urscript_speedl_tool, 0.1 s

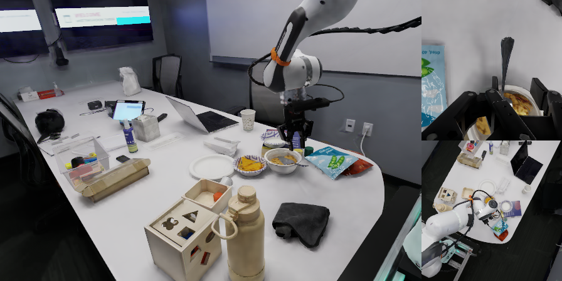R 289 440 813, 7 97 -23, -97 2 -23, 45. Camera 592, -4 43 90, 100 9 0

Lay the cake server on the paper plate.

speedl(in_tool([-0.009, -0.007, 0.039, 0.00, 0.00, 0.00]), a=5)
rq_move(123)
